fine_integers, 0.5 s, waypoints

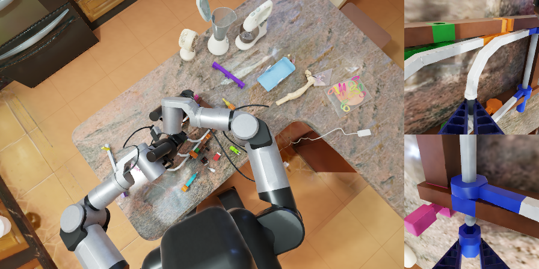R 555 -162 26, 36 -37 -86, -38 78 -49, 19. L 381 -82 54, 25 -50 -83, 36 -74 56, 8. Camera 223 -84 960, 15 -7 -99, -43 -90 0
55472,-16198,2581,-6885,27102,-6655,1948,38135,-8226,5421,24893,5717,1853,779

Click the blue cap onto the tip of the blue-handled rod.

55119,-16473,2581,-6844,27032,-6704,0,37861,-7872,4627,25086,5780,1755,0
